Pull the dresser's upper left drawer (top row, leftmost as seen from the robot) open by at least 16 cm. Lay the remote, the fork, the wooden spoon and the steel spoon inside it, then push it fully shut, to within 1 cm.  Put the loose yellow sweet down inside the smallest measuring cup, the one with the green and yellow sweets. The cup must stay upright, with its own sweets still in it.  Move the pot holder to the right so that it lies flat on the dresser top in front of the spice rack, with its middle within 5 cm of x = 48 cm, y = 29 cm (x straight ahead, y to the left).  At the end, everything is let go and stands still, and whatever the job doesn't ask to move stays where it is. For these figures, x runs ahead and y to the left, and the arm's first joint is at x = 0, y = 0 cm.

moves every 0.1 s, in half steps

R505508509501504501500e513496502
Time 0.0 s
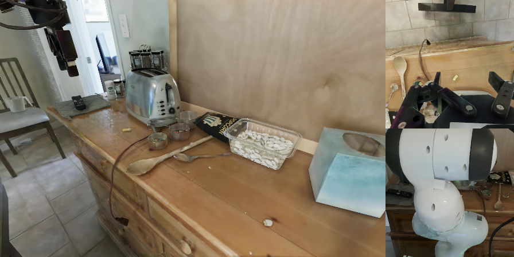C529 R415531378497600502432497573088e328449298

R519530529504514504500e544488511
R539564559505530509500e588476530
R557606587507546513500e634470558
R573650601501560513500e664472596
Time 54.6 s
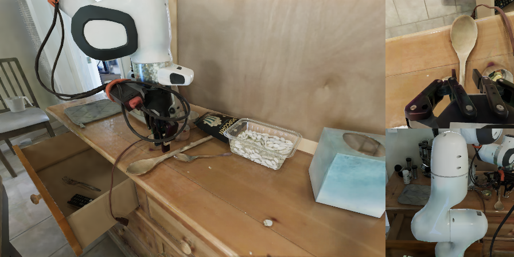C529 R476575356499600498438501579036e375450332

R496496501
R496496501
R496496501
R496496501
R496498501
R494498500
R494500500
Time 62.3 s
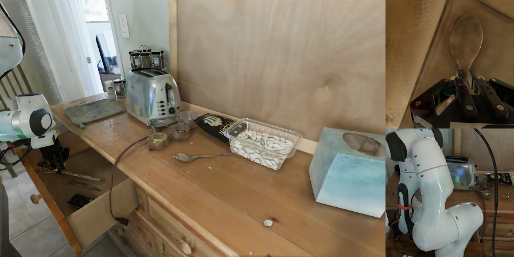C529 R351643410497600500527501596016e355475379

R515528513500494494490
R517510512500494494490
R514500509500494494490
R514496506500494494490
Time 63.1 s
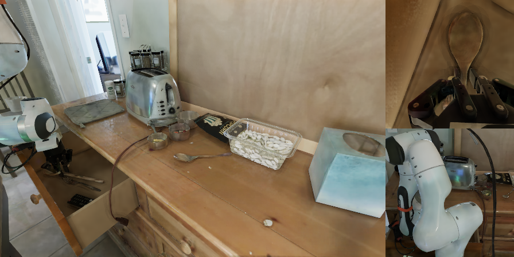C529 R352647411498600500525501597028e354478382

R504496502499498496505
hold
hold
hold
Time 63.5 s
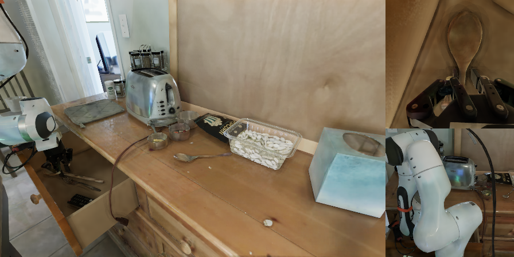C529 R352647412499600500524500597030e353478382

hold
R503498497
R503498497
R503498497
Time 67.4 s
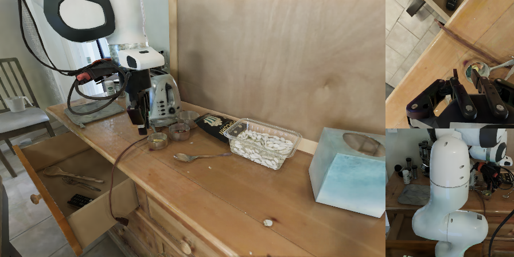C529 R467567365501600500497500600030e367447323

R709546477498470504500
R702548481498470504500
R676546489500474503500e635586585
R652544495500478503500e619586569
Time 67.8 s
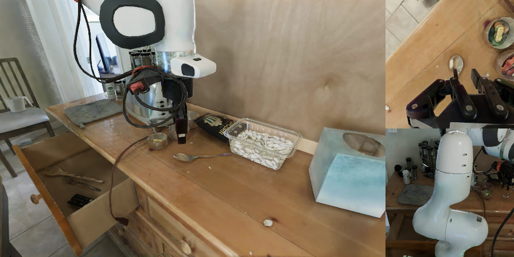C529 R492570358500600499486501599030e384455334

R616538504501482501500
R589530510501484501500
R559524513501488501500
R539520515504492502500
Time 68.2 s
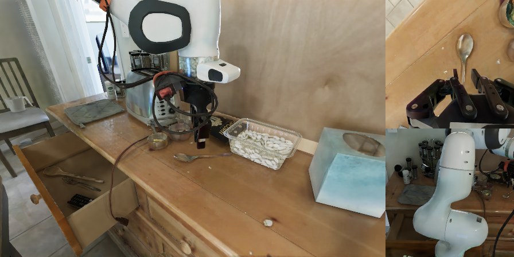C529 R502572357500600497482503598030e392461338

R528518518504494502500
R521518516506494500500
R519518515506494500500
R519518515506494500500
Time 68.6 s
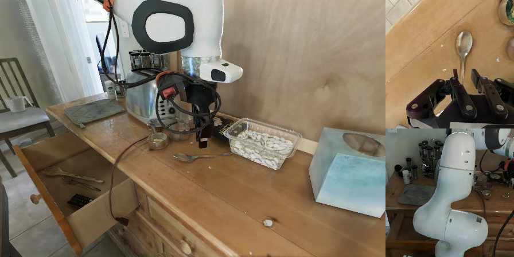C529 R503573358499600498481502598030e393462339

R517518512
R514514509
R510508505
R506502503
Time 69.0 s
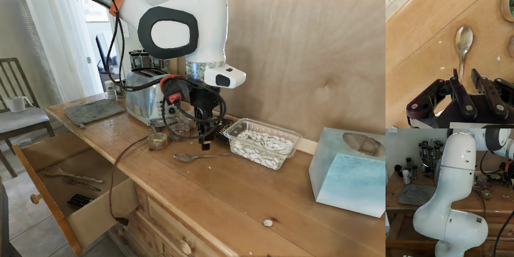C529 R505575359499600499479501598030e395464340

R501496501
R499494501
R497496500
R496498501
R496498501
R496498501
R496498501
R496498501
R497498500
R496498498
R496498498
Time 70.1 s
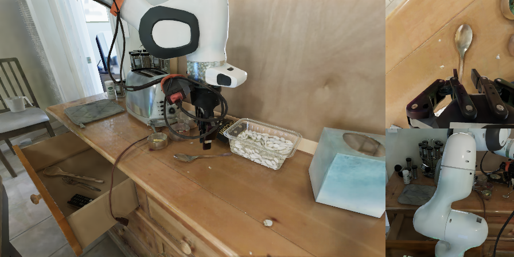C529 R506575359499600500479500598030e396464340

R496500498
R496500498
hold
hold
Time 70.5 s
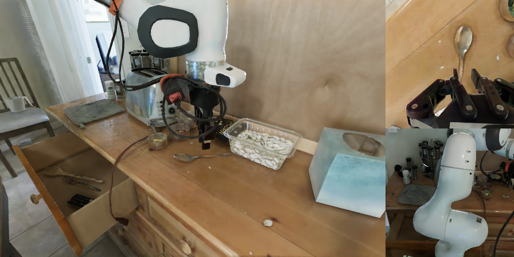C529 R505574359499600500479500598030e395464339

hold
hold
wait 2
R500510500
R499522501
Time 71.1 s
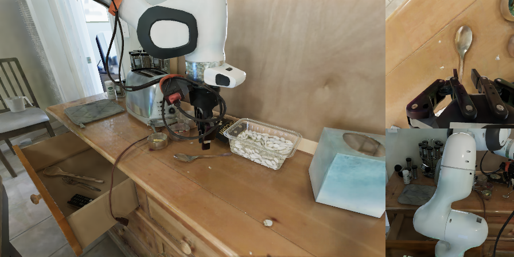C529 R505575359500600500479500598030e395464339

R497540500
R494556500
R497558500
R501556499
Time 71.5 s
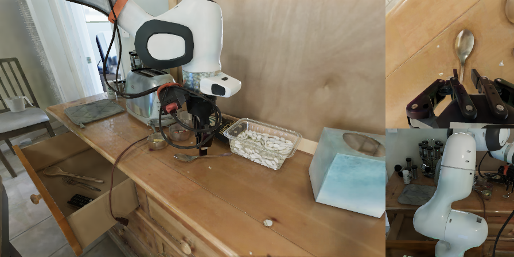C529 R503581359500600500479500598030e396464340

R506542500
R508530500
R510520502
R510516502
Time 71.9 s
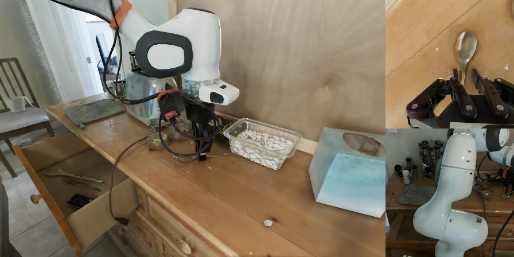C529 R503584359500600499479501598030e397465341

R511514500
R511516500
R510516499
R508516500
R510514502500500500470
R510512502500500500470
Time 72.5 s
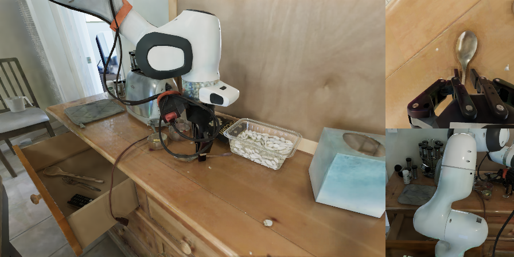C529 R503585359500600499479501598021e397465341

R510512502500500500474
R510512502500500500484
R508512500499500501493
R508512500499498501494
R508512500499498501494
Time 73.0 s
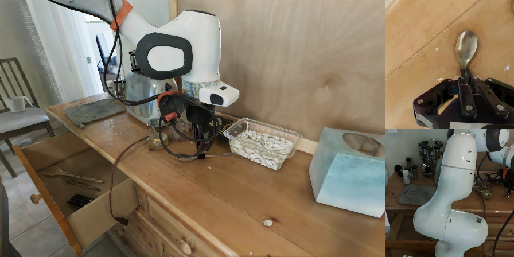C529 R503585359500600500479500598006e397466341

R508512500
R507512499
R506512497
R504512499
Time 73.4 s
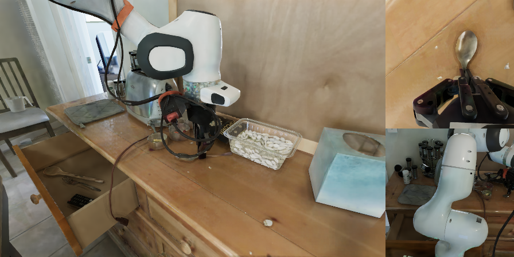C529 R504585359500600500479500598006e397466341

R503512497
R503512497
R500512497
R500512497
R486504494
R475496491
R459466489
R445438486
R408404493499504501494
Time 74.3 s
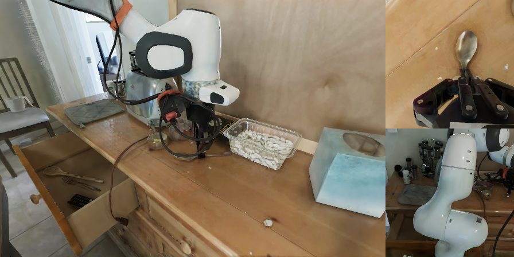C529 R503584359500600500479500598006e397465341

R375374502499508501494
R324390526500518503494
R284418544500526503494
R256450553500530506494
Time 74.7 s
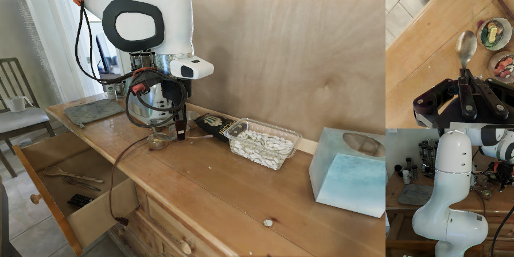C529 R485571365500600499487501599006e381454334

R248472556500532503494
R253480556500532500494
R260484557501532499494
R266484558503530497494
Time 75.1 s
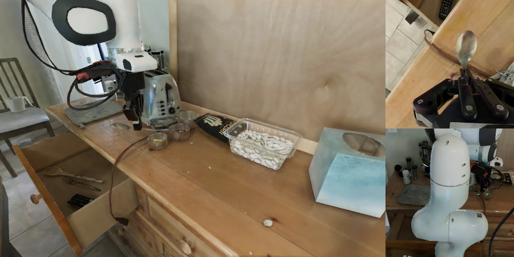C529 R452570377497600498502502600006e364446324

R273486556503530494494
R278488555503530494494
R280490552502528493494
R282494545500530494494
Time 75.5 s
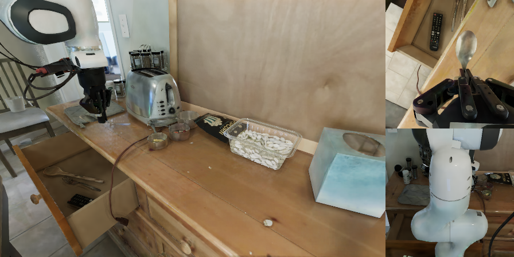C529 R420569389497600499516502599006e351444314

R285498540502530496494
R284504524502534496494
R285510510503536497494
R292530489504538496494e449518408
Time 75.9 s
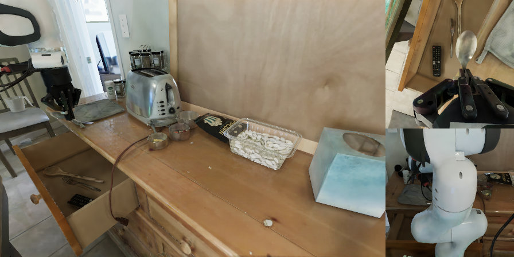C529 R388571396498600498531503595006e342445307

R300548474504538496494e460518417
R340582469504530496494
R375610472503522497494
R421636481502512496494
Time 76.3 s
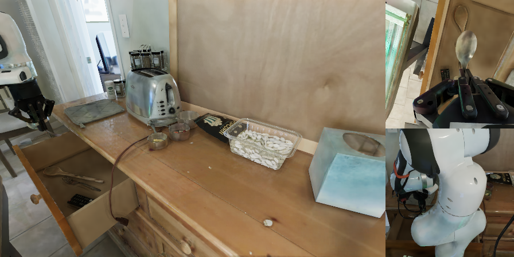C529 R364583395499600501542500591006e340445306

R449656493499506499494
R470666500496502501494
R481672504494498503494
R517660498494494503494
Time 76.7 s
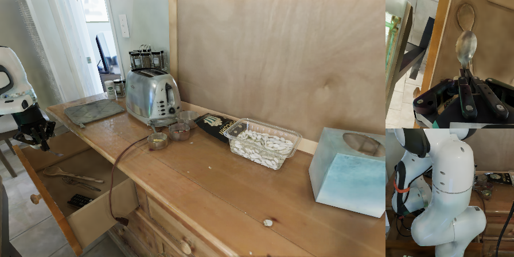C529 R359604395502600502541498591006e349446330

R544644491494492505494
R574630485496490504494
R588620483497490503494
R580614480497488500494
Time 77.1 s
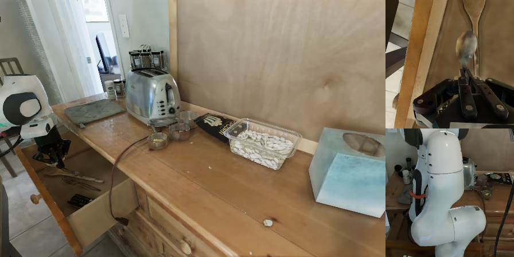C529 R370623393499600501537500593006e363456355

R567612475497486500494
R558608471497486497494
R551606466499486499494
R539586472499488499494
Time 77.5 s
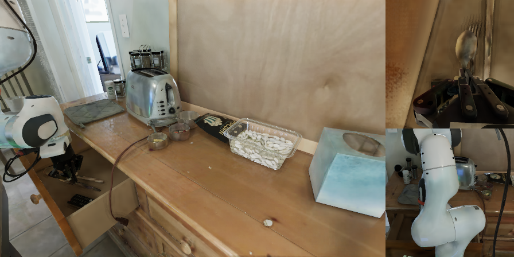C529 R379639388499600500534501594006e370470371

R530566477499488499494
R519540488500492497494
R510518496501492499494
R504504502501494499494
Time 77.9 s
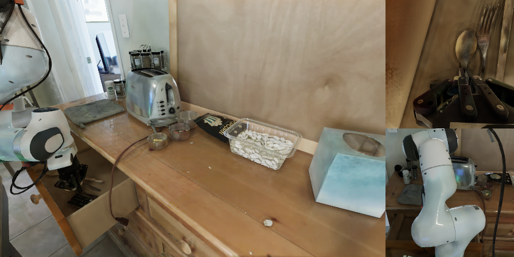C529 R382647386499600499532501595006e373479378

R501494501501494499494
R501494501
R501494501
R501494499499494499515
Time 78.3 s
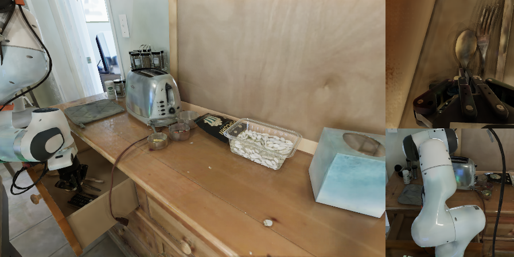C529 R382647386499600500532501595007e373479378

R501492499499496499515
R501494499499496499514
R500494497
R500494497
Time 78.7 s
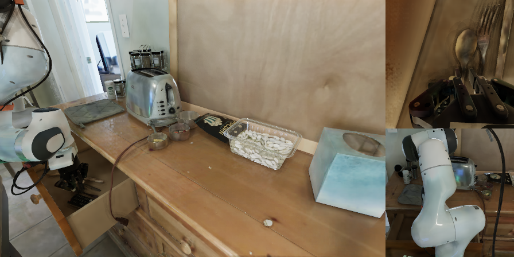C529 R382647386499600500529501596021e372479378

R499494499
R499496499
R499496499
R499496499
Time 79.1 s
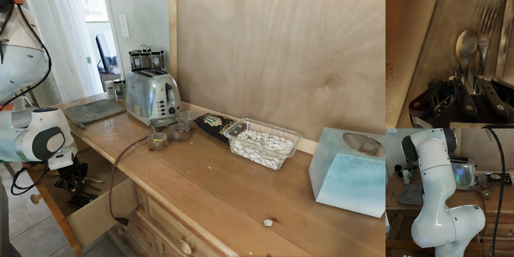C529 R382647386499600500529501596021e372479378

R499496499
R499496499
R499496499
R499496499
R499496499
R499496499
